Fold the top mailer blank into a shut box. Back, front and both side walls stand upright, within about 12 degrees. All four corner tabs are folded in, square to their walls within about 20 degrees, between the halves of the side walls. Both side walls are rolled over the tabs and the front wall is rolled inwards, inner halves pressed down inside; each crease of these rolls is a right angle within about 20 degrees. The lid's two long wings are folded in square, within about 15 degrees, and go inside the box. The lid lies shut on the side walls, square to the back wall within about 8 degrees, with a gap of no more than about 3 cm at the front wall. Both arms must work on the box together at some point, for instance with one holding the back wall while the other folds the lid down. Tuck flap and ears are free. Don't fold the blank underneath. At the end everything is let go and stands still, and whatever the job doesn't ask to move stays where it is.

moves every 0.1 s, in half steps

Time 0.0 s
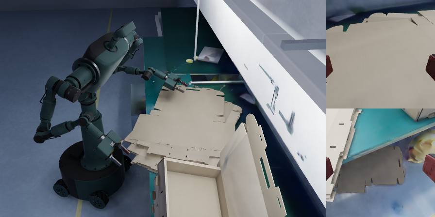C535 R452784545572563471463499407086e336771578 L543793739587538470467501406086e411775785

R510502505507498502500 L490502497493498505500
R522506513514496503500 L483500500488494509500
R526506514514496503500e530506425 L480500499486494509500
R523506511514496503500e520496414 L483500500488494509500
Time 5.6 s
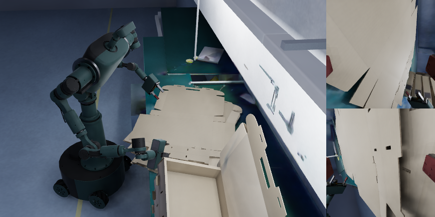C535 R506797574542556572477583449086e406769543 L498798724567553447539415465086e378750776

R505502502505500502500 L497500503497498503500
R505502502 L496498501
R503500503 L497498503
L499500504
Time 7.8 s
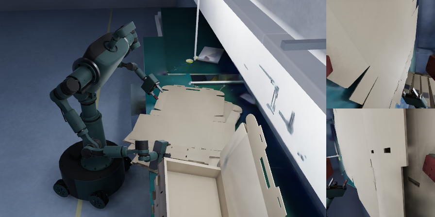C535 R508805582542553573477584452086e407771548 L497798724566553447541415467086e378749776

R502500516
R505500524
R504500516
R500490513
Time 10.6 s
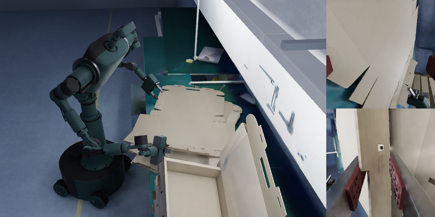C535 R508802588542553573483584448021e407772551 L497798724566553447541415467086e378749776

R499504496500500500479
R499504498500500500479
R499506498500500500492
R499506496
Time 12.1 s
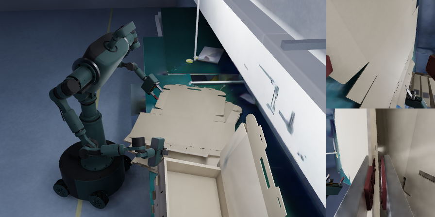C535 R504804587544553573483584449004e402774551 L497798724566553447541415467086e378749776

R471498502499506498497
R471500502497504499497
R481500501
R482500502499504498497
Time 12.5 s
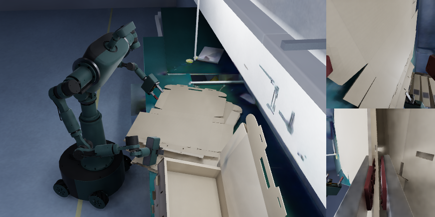C535 R499804588546554570482584448004e395776551 L497798724566553447541415467086e378749776

R477498502499506498497
R473500501499506498497e459502492
R473500501e458500490
R471500502497504499497
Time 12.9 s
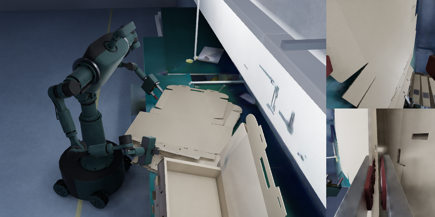C535 R494804588550554568480584449004e386777550 L497798724566553447541415467086e378749776

R482500502
R482500502499504498497
R475498503499506498497
R471500502499506498497e459496492
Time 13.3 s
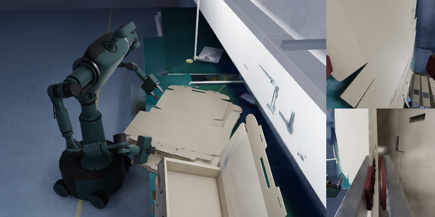C535 R489804588553553566479583449004e379778552 L497798724566553447541415467086e378749776

R473500501499504498497e460494489
R473502501497504499497
R482500502
R480500503500504500497
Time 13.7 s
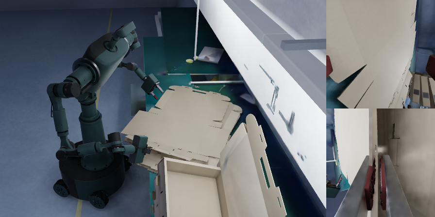C535 R484804589555554564478583449004e372777551 L497798724566553447541415467086e378749776

R475500503500506500497
R474500503499506498497e458492496
R474500503499506498497e457490494
R471502502497506499497
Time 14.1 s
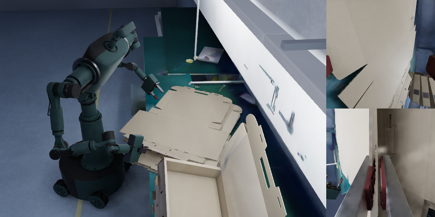C535 R478804589559553561476583450004e363776551 L497798724566553447541415467086e378749776

R480500503
R482500504500504500497
R476500505500506500497
R472502504500506500497
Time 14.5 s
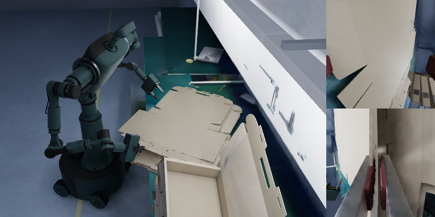C535 R474804590561554558474583451004e357775553 L497798724566553447541415467086e378749776

R472500506500506500497
R474500505500506500497e460488506
R482500502e472488500
R480500503500504500497
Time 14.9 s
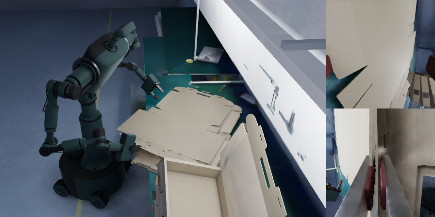C535 R468804591564554555471583452004e349773555 L497798724566553447541415467086e378749776

R476500505499508498497
R474502505498508501497
R477502506498506501497
R481500505
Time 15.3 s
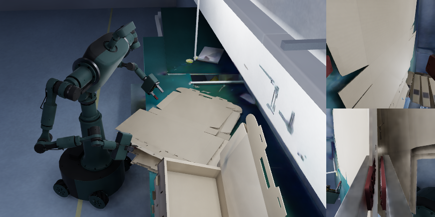C535 R463804592566554552469583453004e342771559 L497798724566553447541415467086e378749776

R482500504500504500497
R486500503
R486500503500502500497
R488498502500504500497
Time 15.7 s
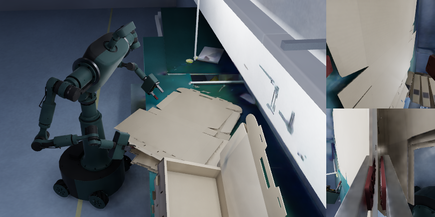C535 R460804592567554550468583454004e338770562 L497798724566553447541415467086e378749776

R488500502
R488500502500502500497
R490500502499502498497
R492500503499502498497
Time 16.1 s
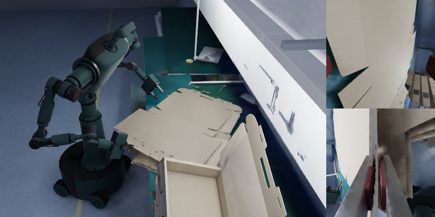C535 R458804593568554549467583455004e335768564 L497798724566553447541415467086e378749776

R492500501
R492498501500502500497
R494498502
R494500502
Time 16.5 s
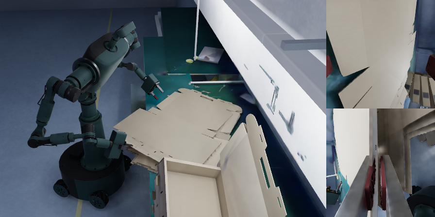C535 R456804593569554548466583455004e333767566 L497798724566553447541415467086e378749776

R494500500500502500497
R494500500
R492500503500502500497
R494500502
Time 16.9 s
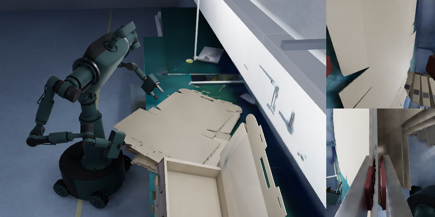C535 R454804593570554547465583456004e331766567 L497798724566553447541415467086e378749776

R494500502499502498497
R494500500
R492500501
R496498501
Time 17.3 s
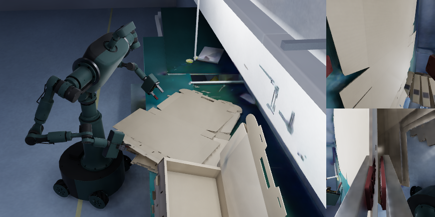C535 R453804593571554546465583456004e329765568 L497798724566553447541415467086e378749776

hold
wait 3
L501506502
L501512502
L503512501498498501500
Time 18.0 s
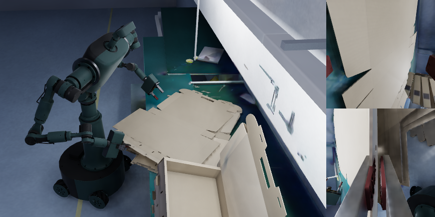C535 R453804593571554546465583456004e329765568 L497799725566553447541415467086e378749777

L503512501
L501510502
L501508502
L501506502
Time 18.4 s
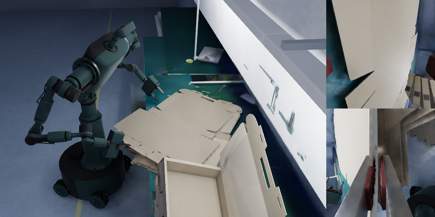C535 R453804593571554546465583456004e329765568 L497802725567553447542415468086e378749778

L500508500
L502508499
L503508501
L501510502500498500500
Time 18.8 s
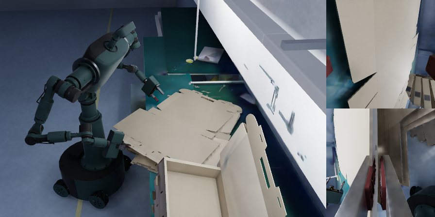C535 R453804593571554546465583456004e329765568 L498803725567553447542415468086e379750779

L501510502
L501508502
L501508502
L500508500
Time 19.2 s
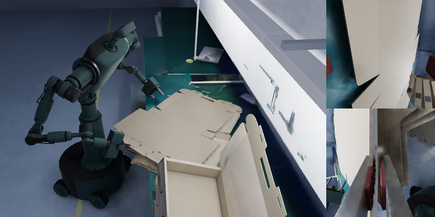C535 R453804593571554546465583456004e329765568 L498805726567553448542415468086e379750779

L500506500
hold
hold
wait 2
L511504494
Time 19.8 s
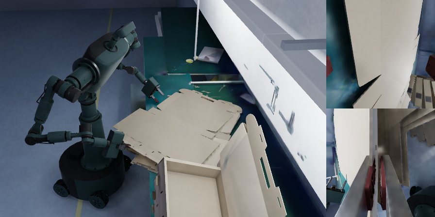C535 R453804593571554546465583456004e329765568 L498806726567553448542415468086e379750780

L519510487
L517508487
L517502487
L520500486
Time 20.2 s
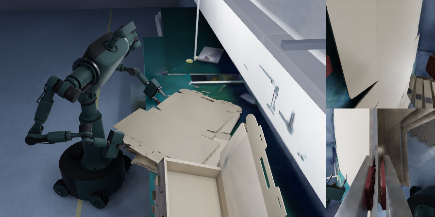C535 R453804593571554546465583456004e329765568 L501807723567552448541415468086e382755777

L524500483
L524498483
L514486491498502501500
L505476496495508504500
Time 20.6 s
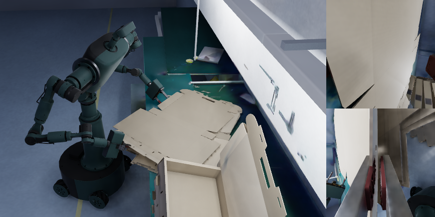C535 R453804593571554545465583456004e329765568 L505807720566553447542415468086e386759773

L503476497495510504500
L508478493494510502491
L511478490495512504491
L513478489495514504500
